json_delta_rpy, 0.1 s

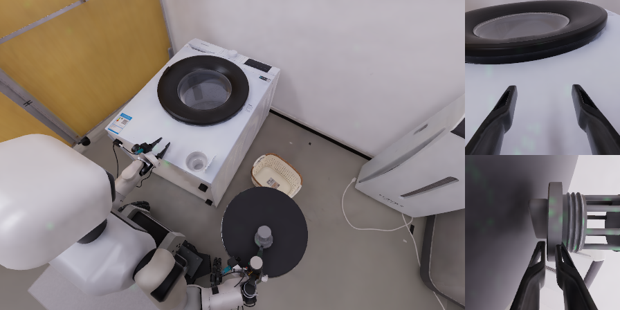R 195 -377 498, 92 12 -37, 33 24 91, 9. L 352 178 524, 100 -3 -3, -3 -100 -7, 41. Camera 105 -292 1298, 40 21 -89, 51 -86 2

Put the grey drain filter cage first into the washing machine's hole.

{"right": {"position": {"x": -11.9, "y": 13.7, "z": 13.4}, "rotation": {"roll": 1.6, "pitch": -3.1, "yaw": -1.8}, "grip": 0.00}}
